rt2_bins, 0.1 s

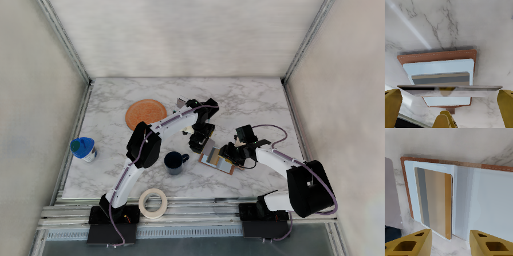R 236 -158 49, 21 47 -86, -34 -79 -51, 32. L 297 -72 70, -13 -23 -97, 87 -50 0, 84. Camera -160 16 970, 51 -3 -86, -2 -100 2

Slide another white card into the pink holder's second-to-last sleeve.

0 128 128 128 128 128 128 167 128 128 128 128 128 128 40
